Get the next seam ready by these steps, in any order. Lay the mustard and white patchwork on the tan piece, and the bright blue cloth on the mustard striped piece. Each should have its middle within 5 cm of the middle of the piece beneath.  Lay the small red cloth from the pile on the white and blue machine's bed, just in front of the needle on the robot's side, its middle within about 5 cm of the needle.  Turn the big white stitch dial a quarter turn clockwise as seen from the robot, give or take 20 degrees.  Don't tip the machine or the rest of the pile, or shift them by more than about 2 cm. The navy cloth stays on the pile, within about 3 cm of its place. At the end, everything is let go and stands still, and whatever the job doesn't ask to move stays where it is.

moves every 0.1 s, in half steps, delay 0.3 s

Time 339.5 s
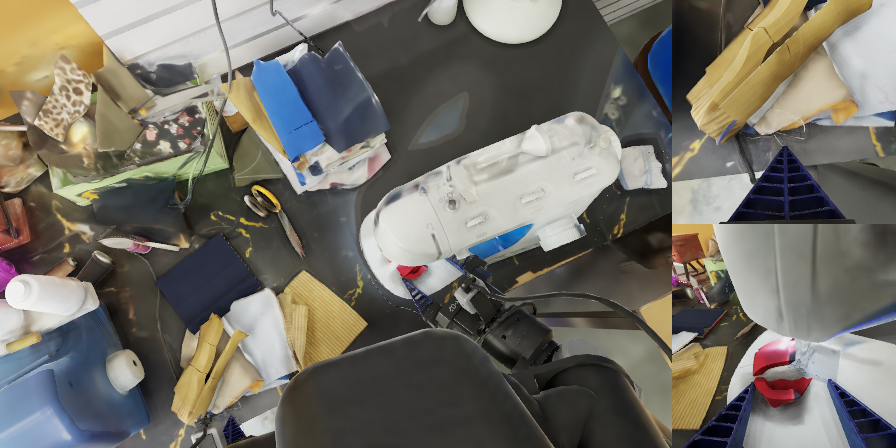C579 R534718275429532563567501575074e614653186 L452741207478579558594500535000e485634128

L495506509
L491508516
L488504521
L487502523
L486500525
L487498523e482522497
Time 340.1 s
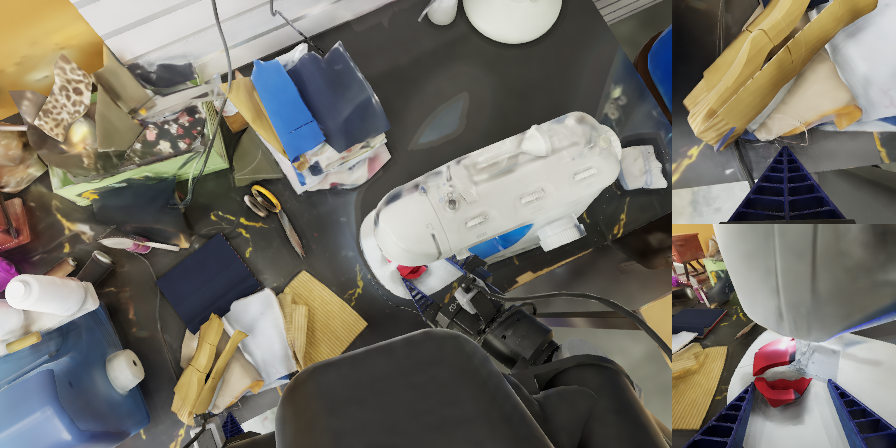C579 R534718275429532563567500575074e614653186 L451742208478579558594500535000e485637129

L489498518e479516494
L496498515
L499498510
L498498506
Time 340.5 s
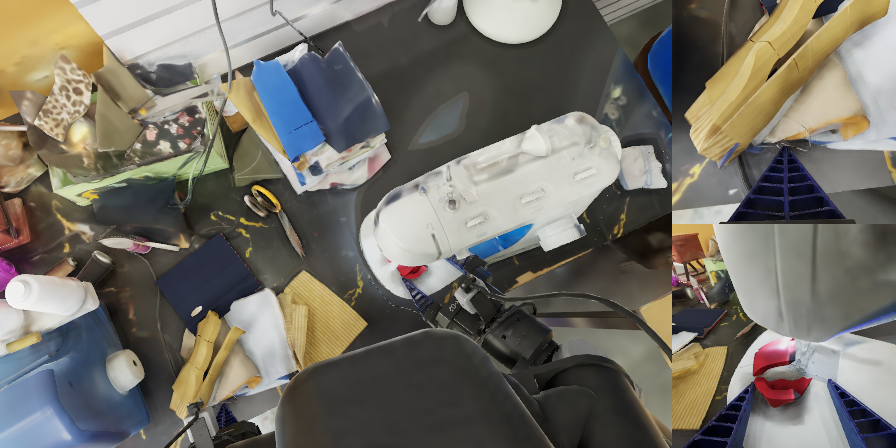C579 R534718275429532563567500575074e614653186 L448742212478579557594501535000e484641129

hold
hold
hold
R523486478 L505494491
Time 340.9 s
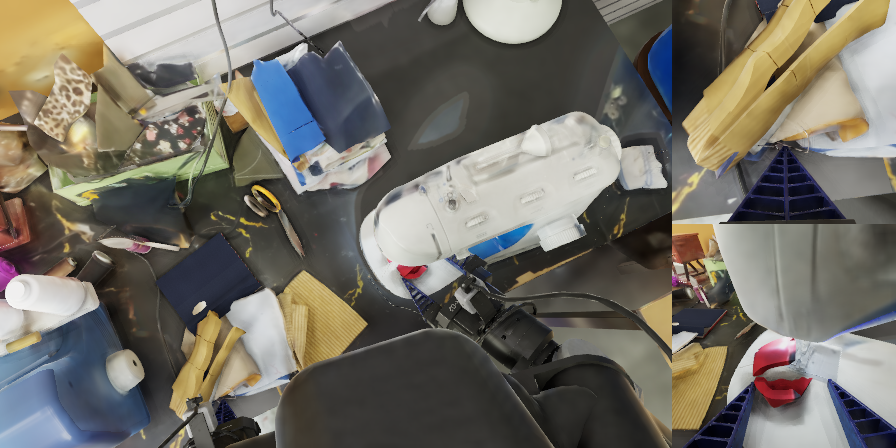C579 R534718275429532563567500575074e613652185 L447742214478579558594500535000e483641129

R548472458 L512490481
R566472450500502500500 L515484475
R571472456502504501500 L514478479502500501500
R601480467509516507500 L508460486508500502500
R628484474515526513500 L505446489512502503500e484434489
R641492488516530511500 L502444492513500504518e487436494
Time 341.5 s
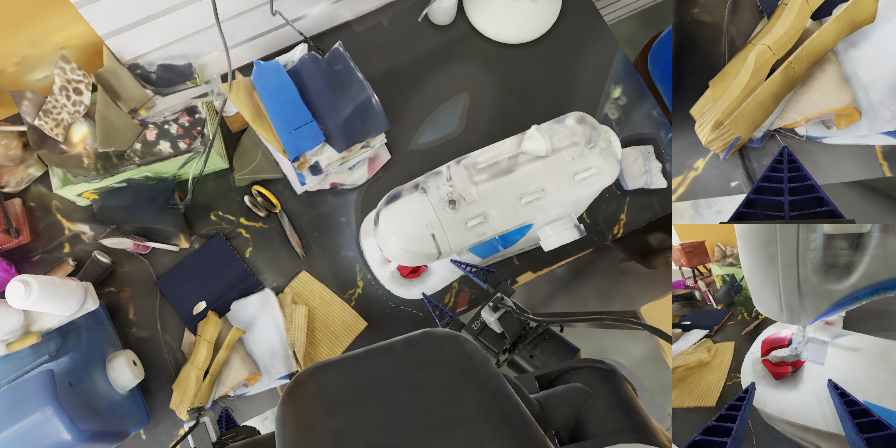C579 R541714269429531563566501575074e611644177 L449740211478578558594500535000e483637128

R635494499516528511500e483524495 L503446497513498504518
R626496519514530508516e500530508 L500452500512498503540
R619500534513532506516 L498454501512496503540
R611498547513530506522 L497456503512496503540
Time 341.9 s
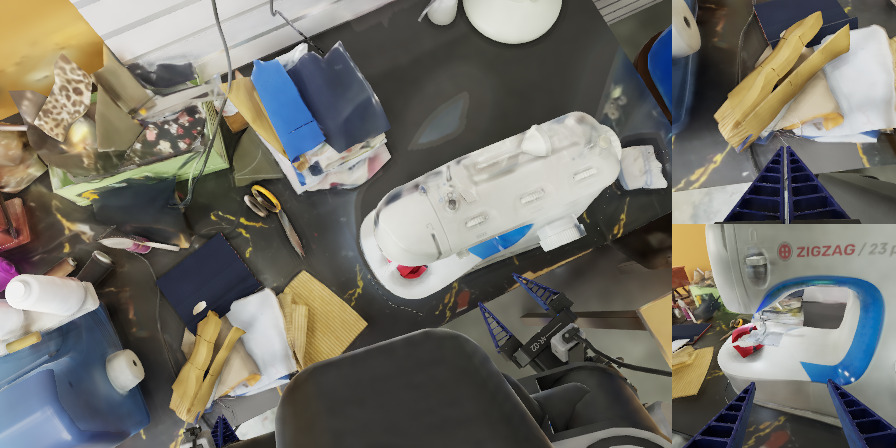C579 R568708264439516578579500562074e599643168 L449729209475572565594500535010e482624127

R609500554511530505514 L497456503512496503540
R561500534505518504508 L499474502508498502540
R516500509 L502494501502498501528
L502502499500500500512
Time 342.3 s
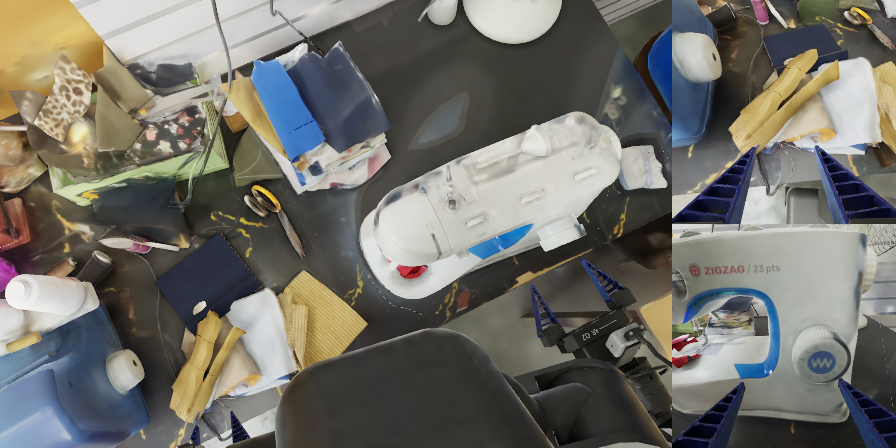C579 R593708272458506590591500542099e599650170 L448719210472565571593500537068e482616127

hold
hold
hold
hold
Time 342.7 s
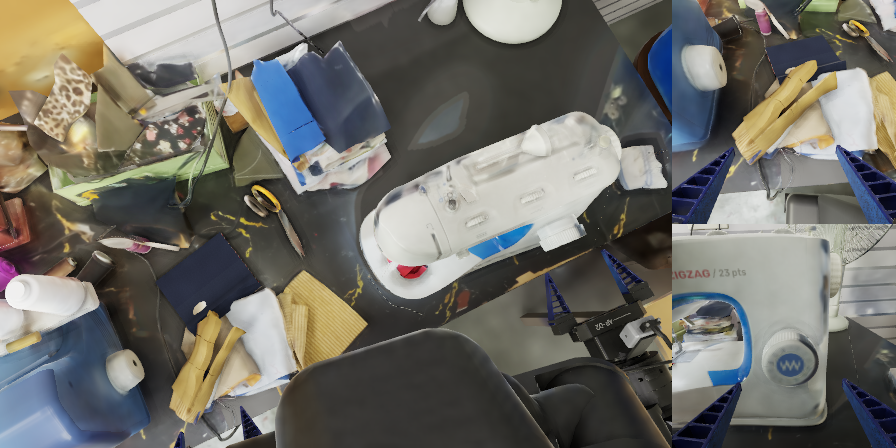C579 R598708275462504593593500538103e599653171 L448717210471563572593500538102e482614128

R490502520
R482504541
R476502547502498501489
R478502541502498501489
R483502529502498501489
R489502518502498501494
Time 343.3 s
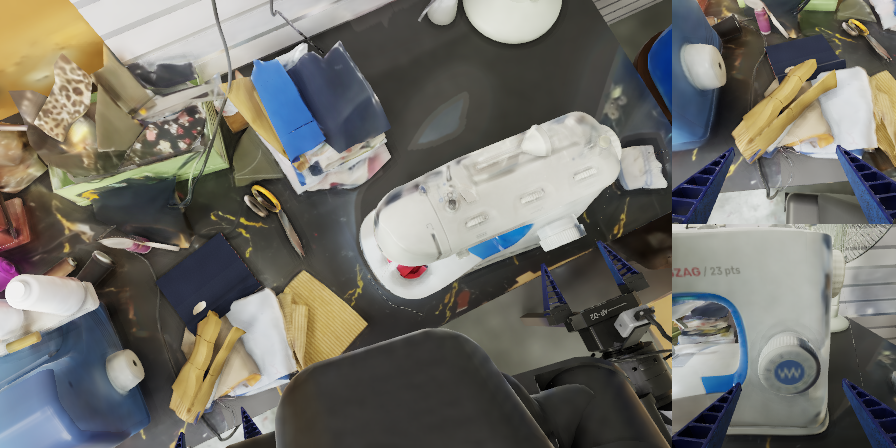C579 R597708279463504593593500537103e599654172 L448717210471563572593500538102e482614128

R496502507500500500472
R498502501498500499474
R498502499500500500486
R496502499500500500491
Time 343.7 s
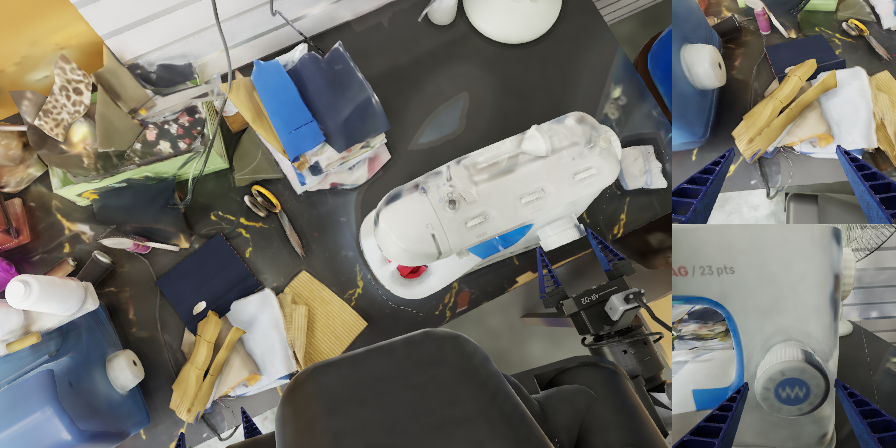C579 R594708285463503593593500537088e600657175 L448717210471563572593500538102e482614128

R496502499500498500491
R498502499500498500491
R498502499488500528490
R498502499478502556490
R496502499470502577490
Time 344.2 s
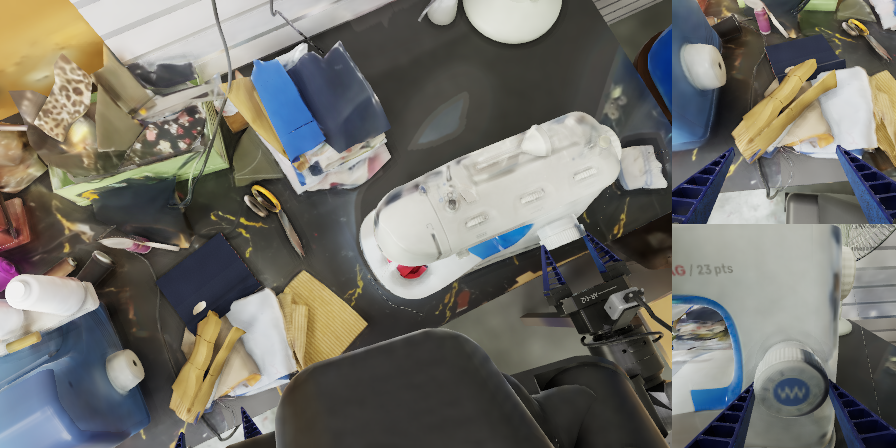C579 R594709285463503593593500537072e600657175 L448717210471563572593500538102e482614128

R496502499464502588490
R496502499463502591490e553472538
R496502499462502595490e552474542
R496502499463500591490
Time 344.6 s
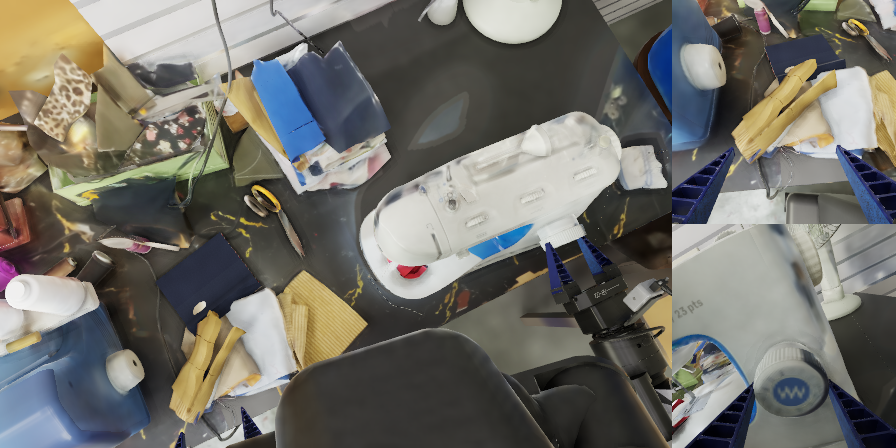C579 R594709285463503593586539533071e605654177 L448717210471563572593500538102e482614128

R496500499465500584490
R494500498473500565490
R494500498482500549490
R496500501490500526490
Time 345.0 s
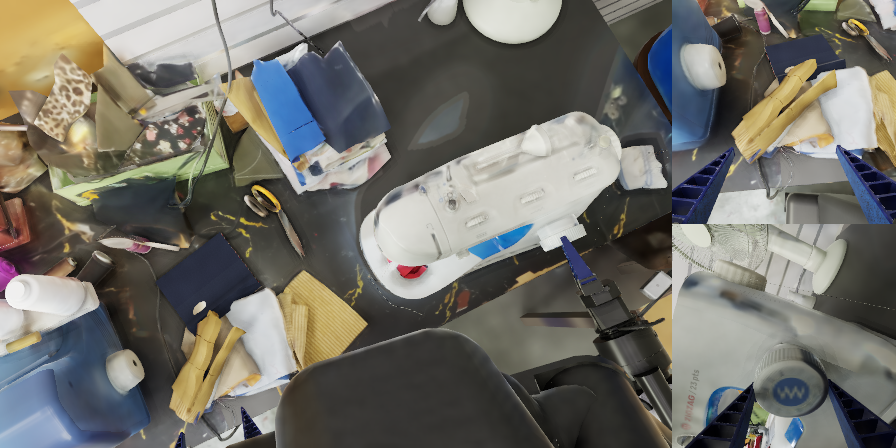C579 R595709285463504593530595508071e616649186 L448717210471563572593500538102e482614128

R496500501498498506490
R496498501
R496498501
R496498501
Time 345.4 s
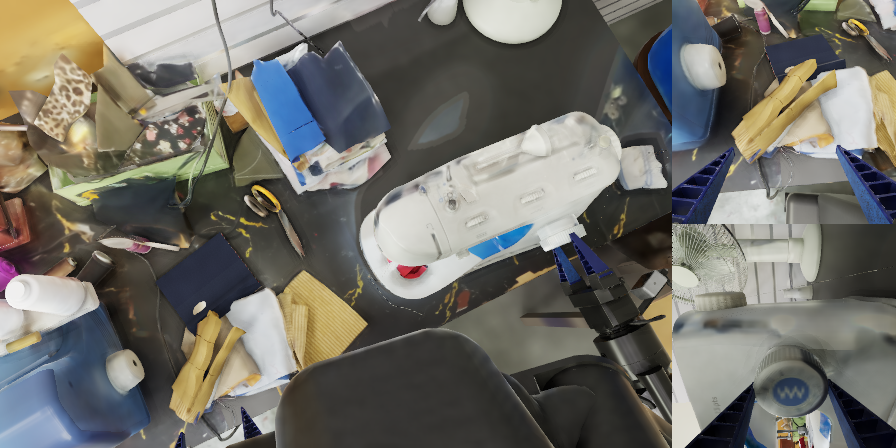C579 R595709285463504593502600497071e618648189 L448717210471563572593500538102e482614128

R496498501
R496498501
R496498501
R496498501502498501522
R496498501502498501522
R499500502500500500515
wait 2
